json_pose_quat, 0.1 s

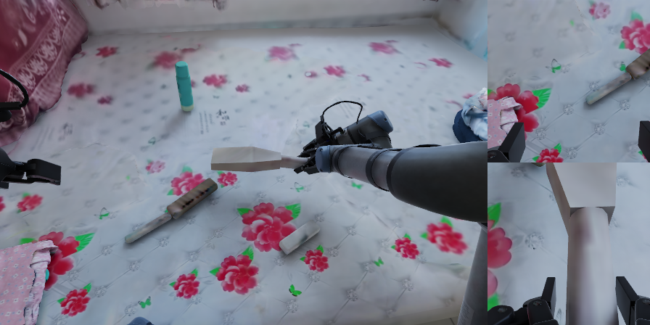R 641 -260 101, 14 70 -70, 98 -20 0, 50. L 368 368 413, 47 1 -88, 1 -100 0, 87. Camera -6 9 841, 67 -8 -74, -10 -99 2
{"right": {"position": [0.641, -0.260, 0.101], "rotation": [0.244, -0.716, -0.583, -0.297], "gripper": 0.050}, "left": {"position": [0.368, 0.368, 0.413], "rotation": [0.002, -0.970, -0.005, -0.243], "gripper": 0.087}}

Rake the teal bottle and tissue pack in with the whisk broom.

{"right": {"position": [0.647, -0.256, 0.101], "rotation": [0.240, -0.719, -0.582, -0.296], "gripper": 0.009}}
